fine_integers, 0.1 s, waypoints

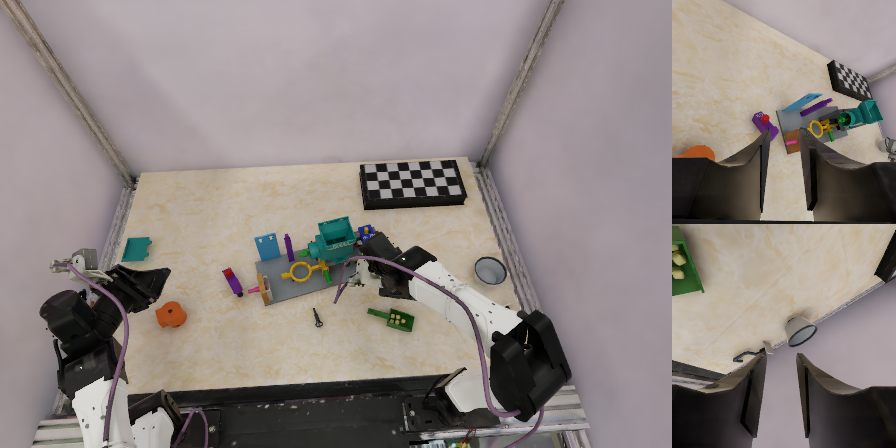R 263 -270 142, 41 -31 -86, 86 -19 48, 33. L 267 307 252, 95 -24 -21, -7 -81 58, 32. Camera -131 -43 983, 56 -3 -83, -6 -100 0
26322,-26954,14222,20874,15822,1961,3297,26669,30714,25183,20621,4095,15284,3186

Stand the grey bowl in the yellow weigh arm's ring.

25282,-32376,12896,22279,17133,1917,3300,26676,30689,25087,20638,4070,15270,3163
